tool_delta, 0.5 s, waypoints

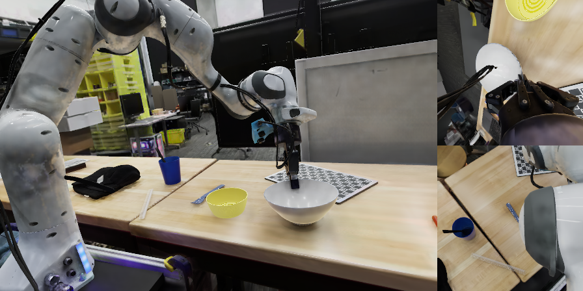R 172 307 709, -4 87 -49, 10 49 87, 7. Camera 371, -3 23 97, 99 13 0

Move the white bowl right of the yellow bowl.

R501502500498502499493
